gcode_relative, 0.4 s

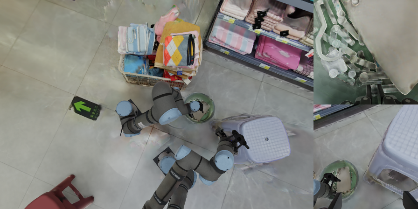R 373 -301 637, 52 3 -85, 3 -100 -2, 88. L 415 -52 68, 0 0 -100, -32 -95 0, 12. Camera 52 -56 1709, 11 14 -98, 78 -63 0

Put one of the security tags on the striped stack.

T2 G91 G1 X-22.2 Y25.6 Z97.3 A0.2 B-0.2 C3.4 S0.2
